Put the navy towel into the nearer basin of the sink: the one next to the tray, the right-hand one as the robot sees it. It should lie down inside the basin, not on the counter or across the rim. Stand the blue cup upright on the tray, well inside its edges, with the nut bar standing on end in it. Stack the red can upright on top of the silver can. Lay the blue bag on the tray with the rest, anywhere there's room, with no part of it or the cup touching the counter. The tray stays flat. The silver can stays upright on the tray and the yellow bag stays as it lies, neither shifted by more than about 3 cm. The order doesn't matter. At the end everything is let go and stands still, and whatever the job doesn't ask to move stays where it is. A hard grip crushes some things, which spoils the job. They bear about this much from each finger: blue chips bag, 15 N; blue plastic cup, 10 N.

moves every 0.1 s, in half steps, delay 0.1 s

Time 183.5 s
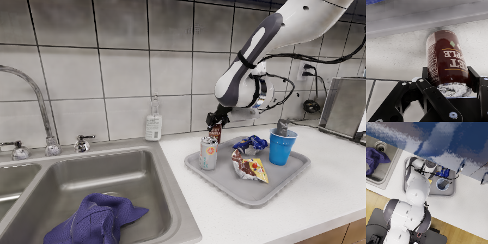C519 R537574443476587544412500453059e585454331

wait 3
R501476496
R499454492
R494416476
R489384461
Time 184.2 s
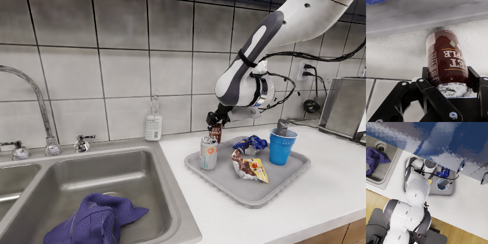C519 R537572442476586545412500452059e585452330

R481374431
R477376404
R475388381
R476400371494500498490
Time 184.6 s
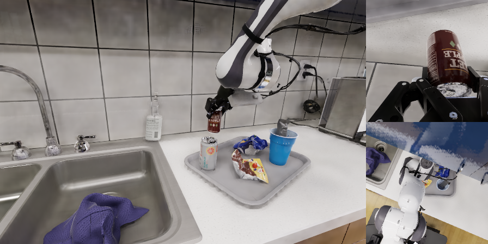C519 R534556435475585546412500452059e585440320

R479420374494500498490
R483436382
R485448395
R485460400
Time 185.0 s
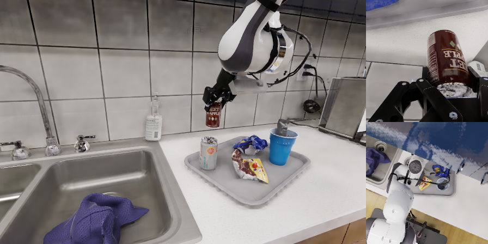C519 R529545418476586545412500452059e584429306

R482468405
R479474411
R484476436
R483478449
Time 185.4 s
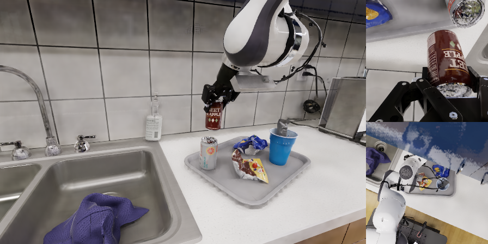C519 R527543403477587543412500453059e585423296

R486480461
R485482466
R485484471
R483482477
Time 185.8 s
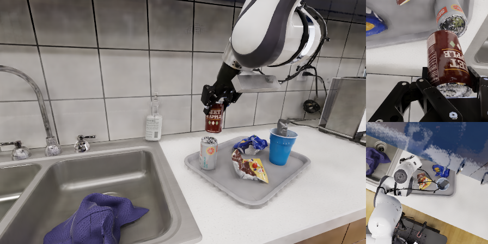C519 R526543396477588542412500453059e585421291

R485482484
R485480490
R484480491
R485480493
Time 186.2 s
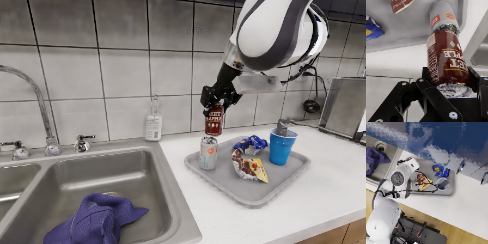C519 R525543391477588542412500453059e586420289

R484482494
R486482498
R486482504
R487480510
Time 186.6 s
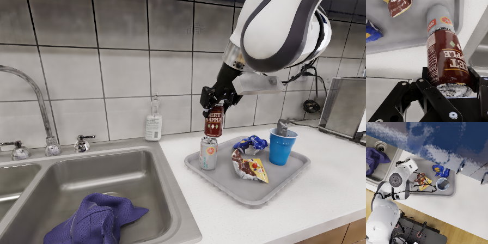C519 R525543389477588542412500453059e586419288

R487480512
R488480514
R488480514
R490484512
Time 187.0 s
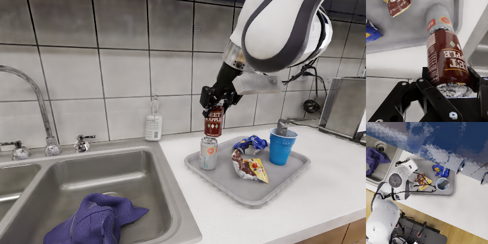C519 R524542389477587543412500453059e586419287

R491488511
R492494509
R495498506
R499502504
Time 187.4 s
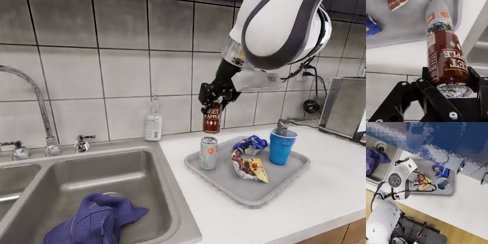C519 R523540390476587544412500452059e587419287

R500504503
R500506503
R500506503
R500506503
R500506503
R502504501
hold
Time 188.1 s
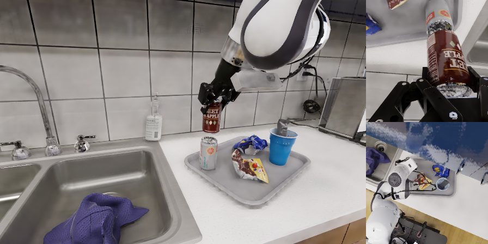C519 R523540390476587544412500452059e586419287

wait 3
R500510500
R500518500
R500522500
R499524502
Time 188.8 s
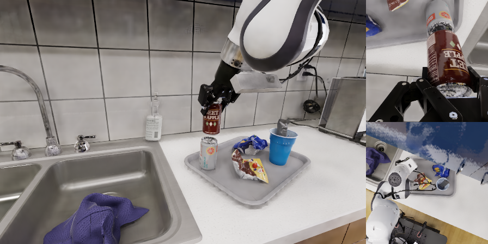C519 R523542390477587543412501452059e586420288

R497522503
R496516505
R496514505
R496514505
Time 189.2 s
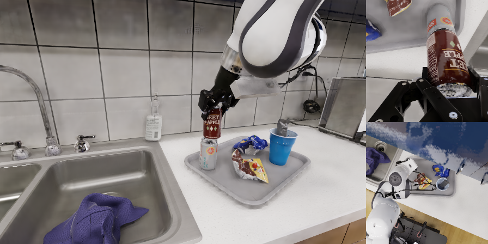C519 R524545390478588542412501452059e584420289

R496512505
R496508505503502505490
R496504505503502505490
R496500505
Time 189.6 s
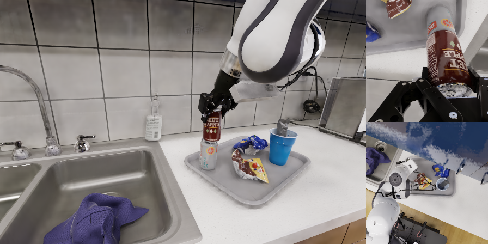C519 R524547390478588543412501452059e583421291

R496498505
R496498505
hold
hold
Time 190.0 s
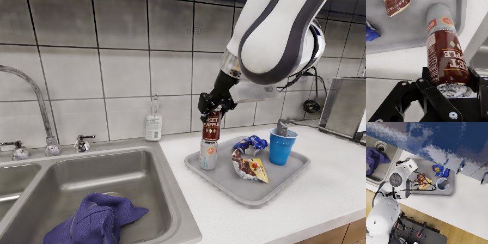C519 R523547390477587544412500453059e583421291

hold
hold
hold
R501498496
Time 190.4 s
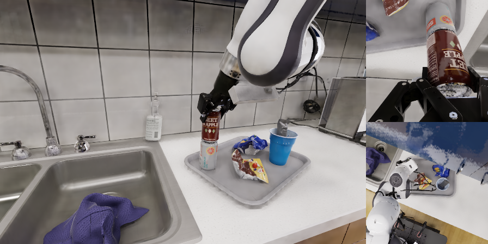C519 R523547391476587544412500453059e582422291

R503498497
R503498497
R503498497500498500528
R503498497500498500528
R503498497501498498528
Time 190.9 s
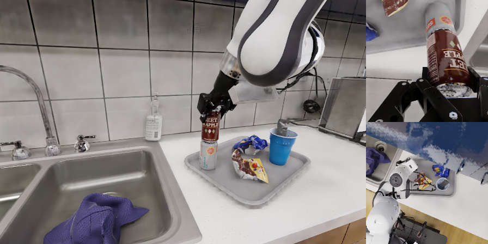C519 R523547391476586544412499453062e582422291

R504500495500498497521
R504502495500498497512
R502502494
R502502494
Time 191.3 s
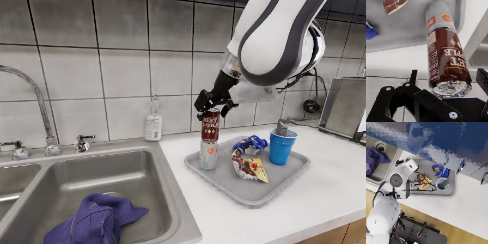C519 R523547391476586544412500452087e583422291

R501502496
hold
hold
hold
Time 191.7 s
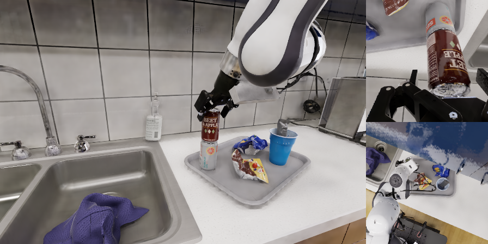C519 R523547390476586544412500452087e582421291

hold
hold
R508480488
R514458478
R526426448
